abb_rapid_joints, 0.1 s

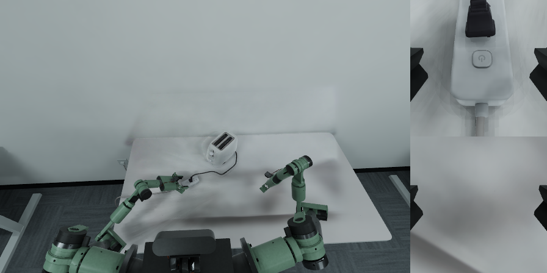R joints 126 -61 -71 -118 45 141 -15, 407 -450 165, 27 2 -96, 61 -78 15, 75. L joints 62 94 -64 -95 -31 66 16, 495 48 48, 34 -69 -64, -90 -44 0, 70. Camera -129 -35 1272, 64 -4 -77, -5 -100 2
T_ROB_R: MoveAbsJ [126.2,-60.5,-70.7,-118.2,45.2,141.1,-14.7], vmax, fine, tool0;
T_ROB_R: g_MoveTo 75.4;
T_ROB_L: MoveAbsJ [62.4,94.4,-64.5,-95.3,-31.2,66.0,16.3], vmax, fine, tool0;
T_ROB_L: g_MoveTo 70.0;

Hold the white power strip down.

T_ROB_L: MoveAbsJ [62.7,94.5,-64.4,-94.5,-31.2,65.2,16.7], vmax, fine, tool0;
T_ROB_L: g_MoveTo 64.9;
